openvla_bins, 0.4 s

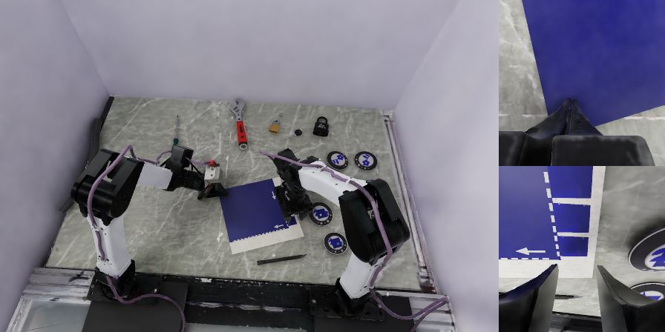R 140 162 946, -1 50 87, 96 -22 14, 39. L -82 90 1005, 91 25 32, -4 85 -53, 0. Camera 920, 1 -53 -85

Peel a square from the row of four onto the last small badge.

128 128 128 128 128 128 119 128 128 128 129 128 128 0
